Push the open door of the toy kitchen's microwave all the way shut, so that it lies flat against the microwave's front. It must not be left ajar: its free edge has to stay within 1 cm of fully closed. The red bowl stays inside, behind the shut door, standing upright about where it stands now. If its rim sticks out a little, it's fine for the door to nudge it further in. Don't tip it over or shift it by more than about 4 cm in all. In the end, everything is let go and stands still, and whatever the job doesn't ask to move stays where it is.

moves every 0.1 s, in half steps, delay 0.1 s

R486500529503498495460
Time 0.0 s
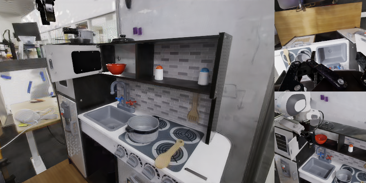C517 R433485360500600506436495577088e357426264

R469500557508496490460
R448500594513492483460
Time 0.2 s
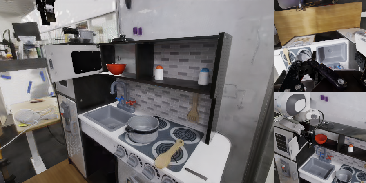C517 R433485361501600506436496577085e357426264

R432502616516492480460
R423504626516492480460
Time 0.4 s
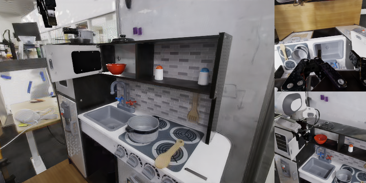C517 R429484369506599510433496574060e356426265

R422506626518494480460
R423508626518494480460
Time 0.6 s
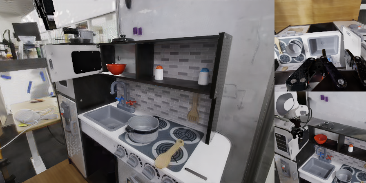C517 R423484378511598514431498572041e356426265

R425510625519494482464
R431522622518492480473
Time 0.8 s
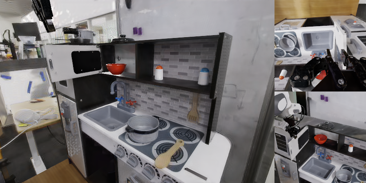C517 R419484386515597518429498571027e356425266

R434532619518492480483
R457558588514494481492
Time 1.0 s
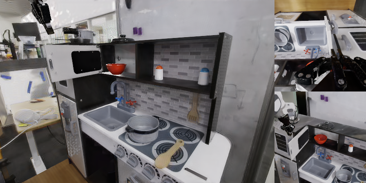C517 R412485397520595525427498568004e356425269

R473580560513496483500
R494588530508498488500
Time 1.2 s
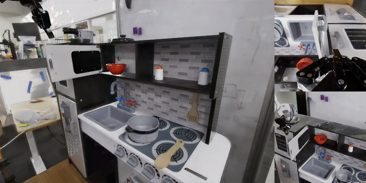C517 R407489405524593529425498566000e356424272

R506584509505500493500
R510570498503502495500
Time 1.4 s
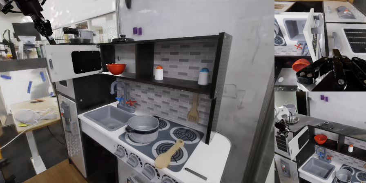C517 R407496408526592531424499565000e357424274

R511558494
R507536494
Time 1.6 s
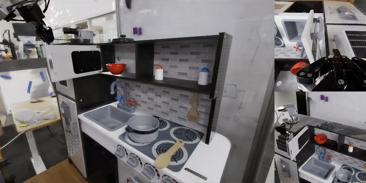C517 R407502408526591531424499565000e357423275

R505520495
R504506497
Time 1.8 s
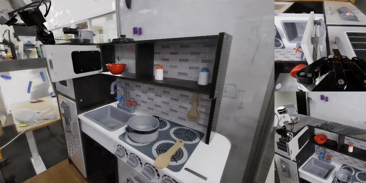C517 R408504407526591532424499565000e358423275

hold
hold
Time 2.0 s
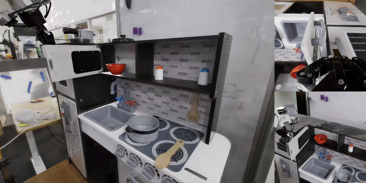C517 R408505407526591532424499565000e358423275

hold
hold
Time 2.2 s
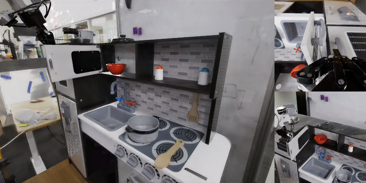C517 R408505407526591532424499565000e358423275

hold
R504500497
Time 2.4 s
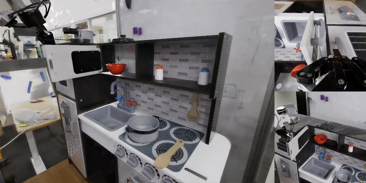C517 R408505407527591532425499566000e358423275

R504498497
R502498498
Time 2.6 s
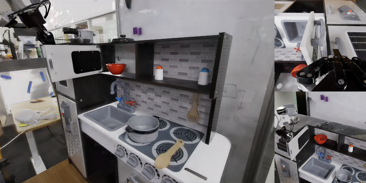C517 R408505407527591532425499566000e357423275

R499498496
hold
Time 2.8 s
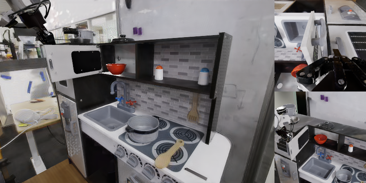C517 R408505407527591532425499566000e357423275

hold
hold
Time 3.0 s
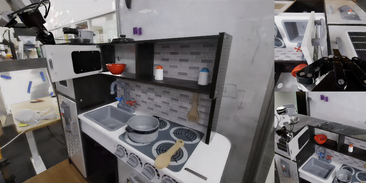C517 R408505407528591532425500566000e357423275

hold
hold
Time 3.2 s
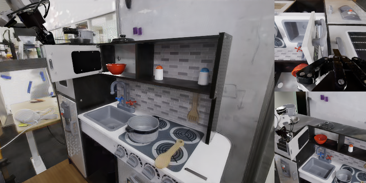C517 R408505407528591532425500566000e357423275

R516500491
R533500481
R547500470500500498500
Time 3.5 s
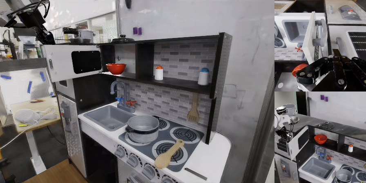C517 R409505406528591532425500567000e357424274

R556498464502498498500
R570496455507496493500
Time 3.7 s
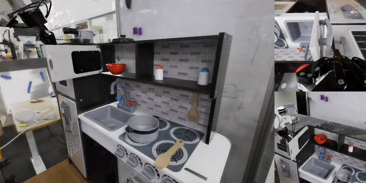C517 R412505404529590532427500568000e356424274

R583496448512494489500
R607496444515494485500
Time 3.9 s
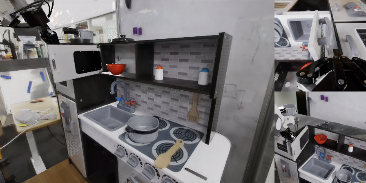C517 R417505402530589533427499568000e356424272

R623496440518494480500
R635498450520494480500
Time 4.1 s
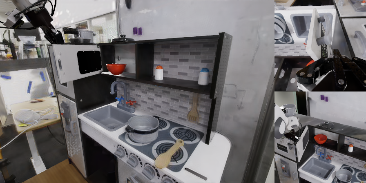C517 R425505398533586538427499568000e355425270

R641500459520494480500
R636502476518494480500
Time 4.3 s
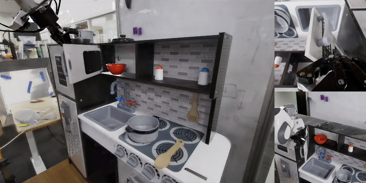C517 R433504396537583541427499568000e355425269

R633504491514494481500
R618508509513494483500
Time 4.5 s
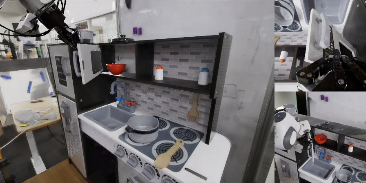C517 R445503392543577548427498568000e356424270

R608510521509494486500
R593512528508494488500
